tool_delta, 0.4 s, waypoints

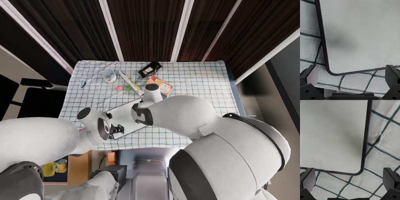R 7 834 202, -1 95 -30, 89 15 43, 85. L -224 834 104, 24 95 -18, 92 -16 35, 85. Camera 865, 0 92 40, 100 0 0

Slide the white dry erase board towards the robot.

R508499518503500499500 L505500517499499500500
